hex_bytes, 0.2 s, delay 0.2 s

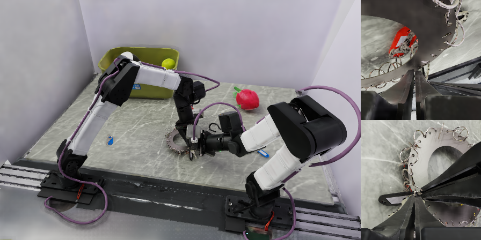R 46 649 648, -83 44 34, 6 -53 84, 1. L 36 665 687, 26 90 -35, 91 -35 -23, 3. Camera 705, 0 62 78, 100 0 0

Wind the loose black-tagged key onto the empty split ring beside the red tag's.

7FD8007FF8067FF825FFF800800800800800800FFF
